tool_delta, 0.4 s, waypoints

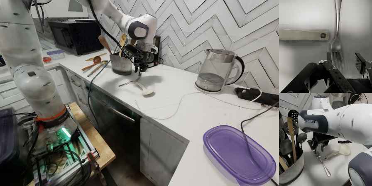R -11 347 733, -24 97 4, -56 -17 81, 42. Camera 411, 0 58 81, 100 0 0

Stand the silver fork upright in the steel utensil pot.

R496492503502502504499
